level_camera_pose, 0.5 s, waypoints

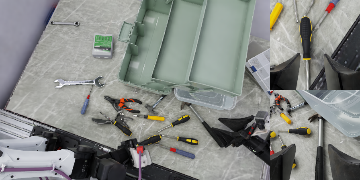R 327 673 13, -70 22 68, 70 40 59, 59. L 26 693 -81, 81 54 21, 28 -5 -96, 44. Camera 763, 1 98 21, 100 -1 0
R582668253430522568570540559059 L506673230581554521528495404044

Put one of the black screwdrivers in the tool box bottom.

R569671244420541543556527578052 L505675233579555528533501406044
